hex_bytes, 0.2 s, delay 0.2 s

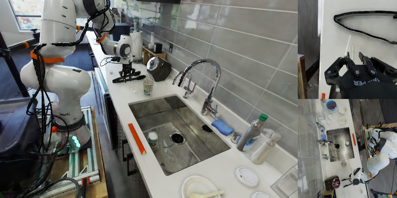R -140 566 1062, 0 100 -1, 80 0 61, 43. Camera 803, 3 57 82, 100 -6 0

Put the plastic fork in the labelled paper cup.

80380084D7F88007F185E
